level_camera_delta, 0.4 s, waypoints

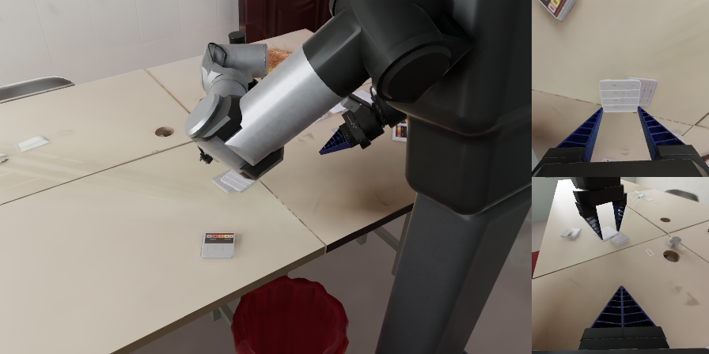R 143 666 945, -84 53 -14, -17 0 99, 0. L -43 675 878, 2 100 1, -78 1 63, 67. Camera 727, 0 62 78, 100 -1 0

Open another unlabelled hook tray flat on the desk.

R467504451500499498500 L526502479501512499487
